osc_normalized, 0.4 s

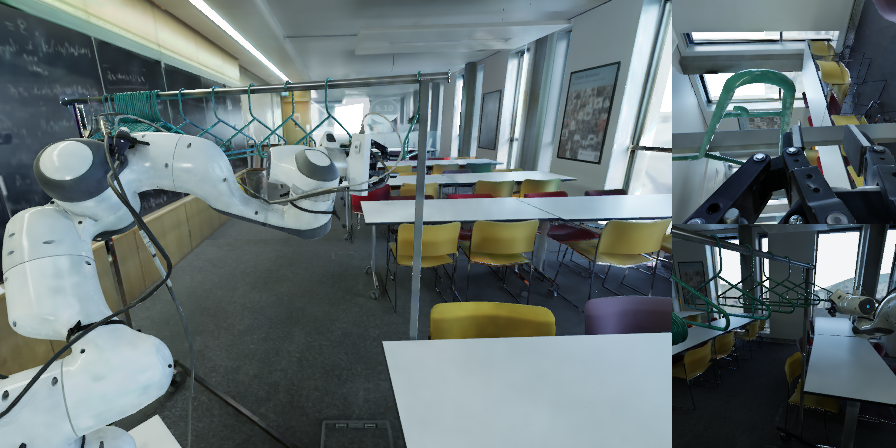R 728 -59 624, 93 -35 -8, -8 2 -100, 37. Camera -21 -535 731, 70 65 -29, 67 -74 -3

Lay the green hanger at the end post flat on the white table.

[0.001, 0.000, 0.007, 0.004, -0.004, 0.001, 0.16]
